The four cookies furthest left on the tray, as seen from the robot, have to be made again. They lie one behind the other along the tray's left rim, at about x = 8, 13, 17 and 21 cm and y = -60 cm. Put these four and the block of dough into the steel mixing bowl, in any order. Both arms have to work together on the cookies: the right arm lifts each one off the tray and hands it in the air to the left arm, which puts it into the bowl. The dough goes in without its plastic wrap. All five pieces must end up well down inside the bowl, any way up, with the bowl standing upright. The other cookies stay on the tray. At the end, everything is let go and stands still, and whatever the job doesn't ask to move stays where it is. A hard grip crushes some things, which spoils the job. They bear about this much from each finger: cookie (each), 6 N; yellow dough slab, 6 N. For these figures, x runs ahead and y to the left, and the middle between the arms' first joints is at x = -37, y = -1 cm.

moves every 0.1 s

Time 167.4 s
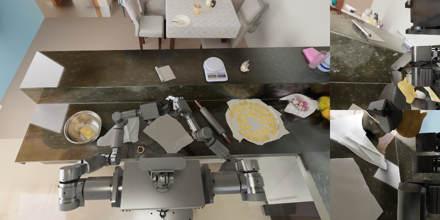C561 R508762399412547490507493401028e607778309 L500750396522571567578446532023e427764314

R488496499499499503500 L513497501501502499500
R495498500 L506497501
hold
hold
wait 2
L502504504
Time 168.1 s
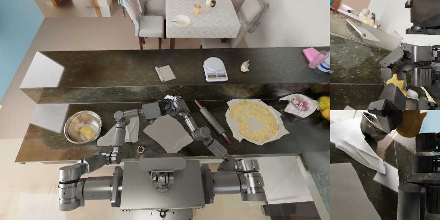C561 R506761399412545490508493401028e604778309 L503750397523571567578446530023e429762315

L503508508
L504510511
L505512513
L504509509
L503505506
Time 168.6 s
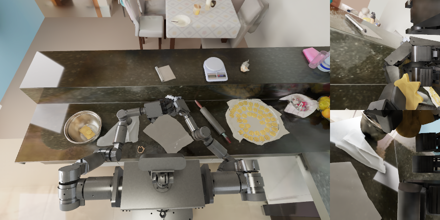C561 R507761400412546490507492401028e604778309 L505755402524571567578445530022e429758319

L501502503
hold
hold
hold
L500500501501500500484
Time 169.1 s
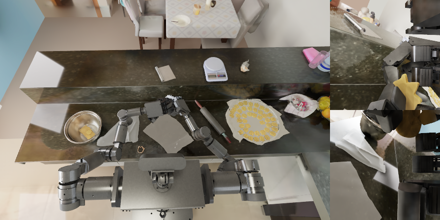C561 R507761400412546490507492401029e604778309 L505755402524570567578445529014e429758319

L499499500501500500484
L499500500500500500507
L500500500500500500506
L500499500500500500505
hold
L500500500500500500505
L500500500500500500506
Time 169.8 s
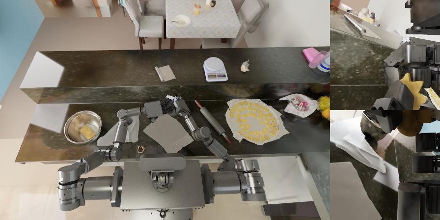C561 R506761400412546490507492401028e605778309 L505755402524570567578445530005e429758319

R500500500500500500533 L500500500500500500507
R501500500500500500533 L500500500500500500505
R511500502500500499513 L490499498
R521500503 L480497496499499501505
R540504506500504495500 L463498494497496502507
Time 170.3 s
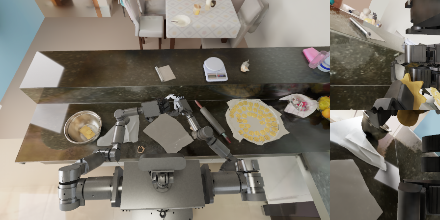C561 R513762400412547490506492401058e611777310 L498754401522572566578446532005e426761318

R556506508501507490500 L450500491496494503507
R562508508500508487500 L446503491495492504505
R563509508500509485500 L445503492494491504505
R564511508501510485500 L445502492494491504505
R564511507501510484500 L445503492494491505505
